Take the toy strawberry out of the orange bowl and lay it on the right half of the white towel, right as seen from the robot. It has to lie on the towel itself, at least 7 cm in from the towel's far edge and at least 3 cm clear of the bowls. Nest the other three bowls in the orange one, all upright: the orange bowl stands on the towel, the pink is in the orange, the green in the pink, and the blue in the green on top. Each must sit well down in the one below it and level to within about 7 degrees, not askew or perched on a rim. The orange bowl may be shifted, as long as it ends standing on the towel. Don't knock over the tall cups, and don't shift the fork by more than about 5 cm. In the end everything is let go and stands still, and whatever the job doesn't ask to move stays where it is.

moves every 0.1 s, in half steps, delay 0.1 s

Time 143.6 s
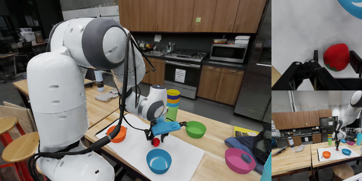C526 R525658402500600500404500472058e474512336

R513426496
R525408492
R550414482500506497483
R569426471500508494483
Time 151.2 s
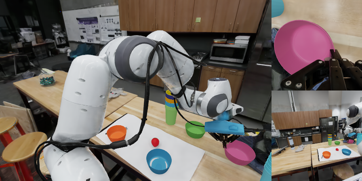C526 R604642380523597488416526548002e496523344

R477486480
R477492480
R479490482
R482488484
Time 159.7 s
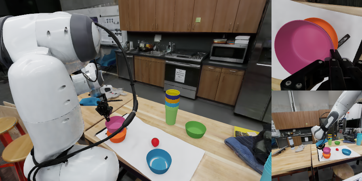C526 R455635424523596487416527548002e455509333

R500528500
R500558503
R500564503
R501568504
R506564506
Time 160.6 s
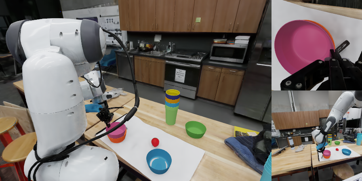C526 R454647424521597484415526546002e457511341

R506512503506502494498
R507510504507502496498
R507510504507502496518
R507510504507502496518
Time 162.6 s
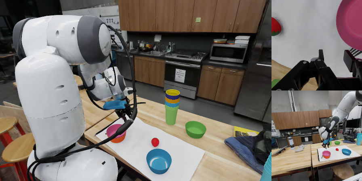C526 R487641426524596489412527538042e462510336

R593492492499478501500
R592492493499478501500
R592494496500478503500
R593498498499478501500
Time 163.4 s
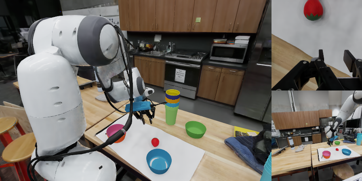C526 R515641423526596494407526524042e467510336

R602500512497478500500
R602500512497478500500
R602502512497478500500
R603502513499478501500
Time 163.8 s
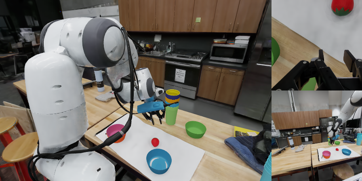C526 R530641423526596496405526516042e471512338

R605502512499478501500
R603502513499478501500
R602504515499480501500
R600504516500480503500
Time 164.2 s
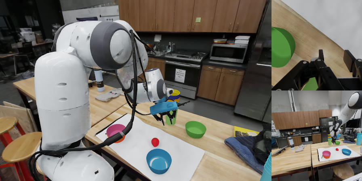C526 R545641422528596498404528507042e476514341

R593504517500482506500
R571502517500486506500
R562502517501490504500
R552500519501492504500
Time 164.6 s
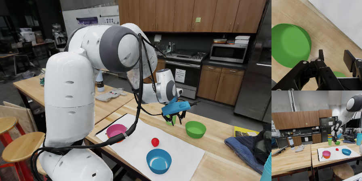C526 R557642422528596499404528501042e481516344

R548500517501492504500
R544500516500494503500
R538500513500494503500
R532500513501494504500
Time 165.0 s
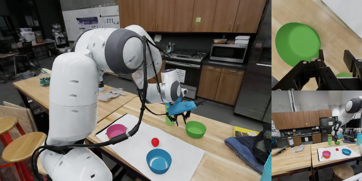C526 R564642422528596500404528499042e483518345

R530498513501494504500
R528498514501496504500
R527498513
R524498513501496504500
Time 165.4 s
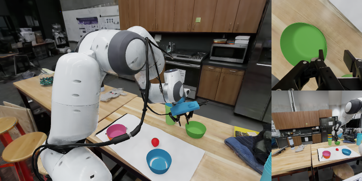C526 R567642422528596500404528498042e485519346

R518498513501496504500
R513498513501496504500
R510496513501496504500
R507496513501496504500
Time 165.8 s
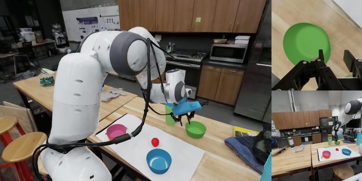C526 R569643422528596500404528498042e486519347

R506496511501496504500
R506498509
R504500504
hold
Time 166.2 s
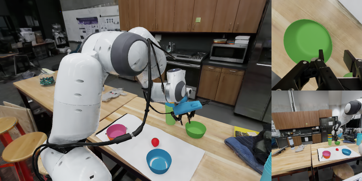C526 R570642424527596501404527497042e486520347

hold
hold
R497498497
hold
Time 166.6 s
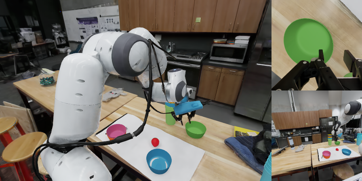C526 R570642424526596501404526497042e487520348

hold
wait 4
R504520501
R514542503
R514558503
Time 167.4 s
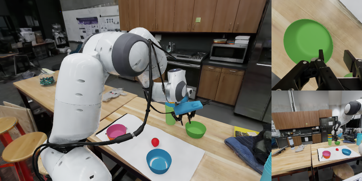C526 R570643424526597501404526497042e487521348

R514566506
R514554509
R513540510
R513522510
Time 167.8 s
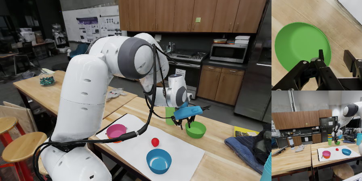C526 R570651423525597499403525496042e490523351

R511510509
R511504509
R510504507
R510506507503500497460
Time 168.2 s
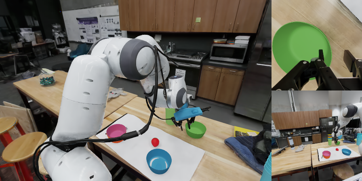C526 R571652424525597499403525496042e490524352

R508506506503500497460
R507506504503500497462
R507506501501502496471
R506504500500502497481
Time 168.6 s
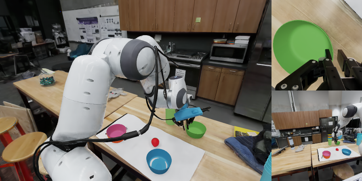C526 R571653424525597501403525496014e491524352

R503502500499502499490
hold
hold
R490470499
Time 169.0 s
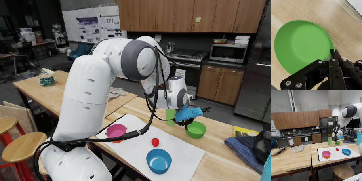C526 R572653425526597501404526497002e491525352

R479438498
R472416497
R465398496
R466418491
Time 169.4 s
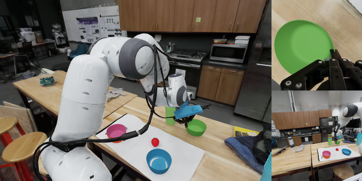C526 R572648426527596501404527497002e490523351

R470444487
R475472486
R476488484
R476492484
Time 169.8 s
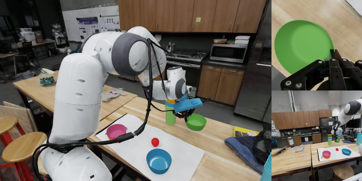C526 R571640426528596501404528497002e486520348

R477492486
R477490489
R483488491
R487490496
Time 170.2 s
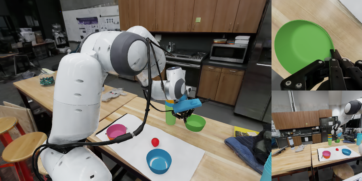C526 R569640425527596500404527496002e486519347

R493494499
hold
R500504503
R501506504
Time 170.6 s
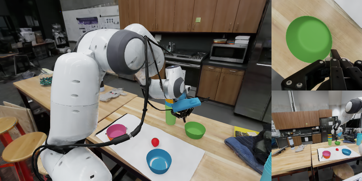C526 R567638424526596500404526497000e484518345

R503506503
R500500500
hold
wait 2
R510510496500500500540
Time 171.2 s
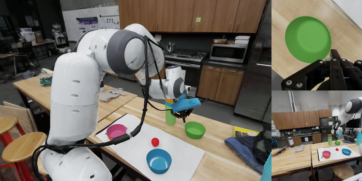C526 R567638424526597500403526497000e484518346

R520520494500500500540
R523532494500498500538
R525542494501498499530
R524548499501496499521
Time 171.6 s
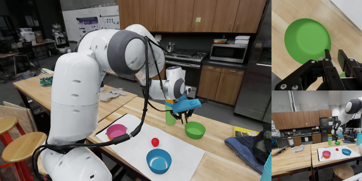C526 R568640423525597499403525498025e485519346

R523552503503496497512
R520552506
R520552506
R518548504
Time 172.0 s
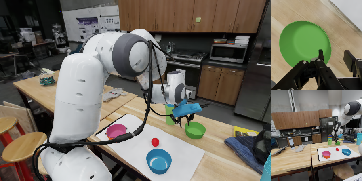C526 R568646422525597499403525498042e487521348

R518544504
R518532504
R518520504
R518512504
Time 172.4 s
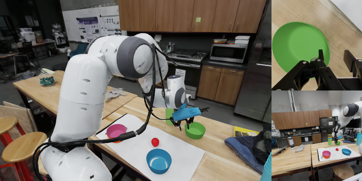C526 R568652422524597500403524497042e489523350

R518508504
R516508504501498496460
R511506503500498497460
R508504503500500497461
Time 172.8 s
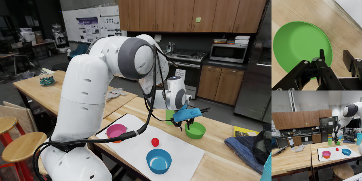C526 R570653422526597501403526497034e490523351

R506502503499500499470
R504500504500502500480
R503500503500502500490
hold
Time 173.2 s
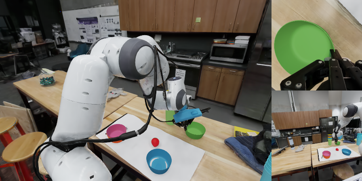C526 R570653423527596501404527496003e490524351

hold
R489470500
R480438500
R473414498
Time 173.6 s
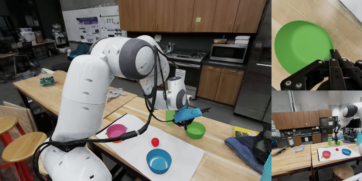C526 R571652423527596501404527497002e490523351

R466398494
R468418490
R469446489
R472474486
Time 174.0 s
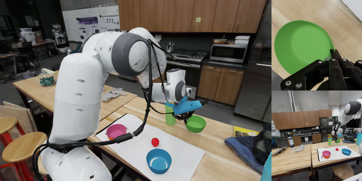C526 R570641425528596501404528497002e487520347

R472490486
R472496486
R473494487
R477490489
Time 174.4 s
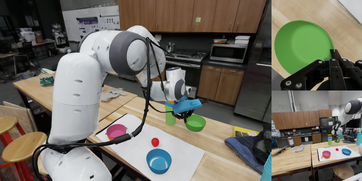C526 R569640424528596501404528497002e485519346

R483488491
R490490496
R494496500
hold
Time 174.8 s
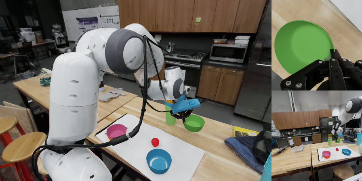C526 R567639423527596500404527497002e484518345

R501504501
R503504503
R504504501
R504504501
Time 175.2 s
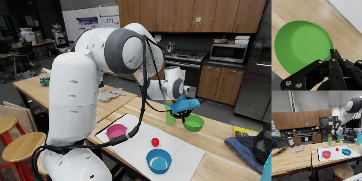C526 R566639422526596501404526498002e484517344

R504504501
R506504503
R506504503
R506502503
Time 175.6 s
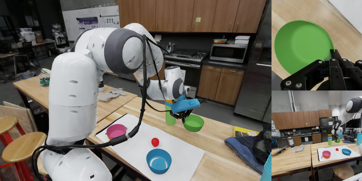C526 R566639423526597501404526497002e483517344

R496482501
R487462501
R458456500
R428452498
R407458494
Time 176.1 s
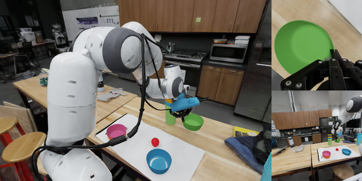C526 R564636423526597501404526496002e482516343

R393470488
R390480483
R394486478
R397488475499506496497
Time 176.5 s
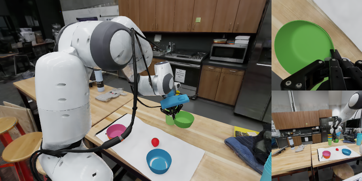C526 R550633424524597501403524495002e476513339

R400488475500504494497
R403488475500504494497
R404486477500504494497
R404486477499504493497
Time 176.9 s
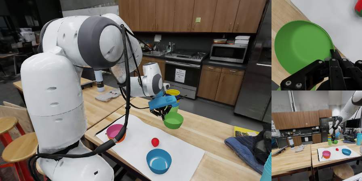C526 R535634424523597501403523495002e470511334

R405486478500504492497
R405486478500504492497
R405486478500504492497
R410486477500504492497
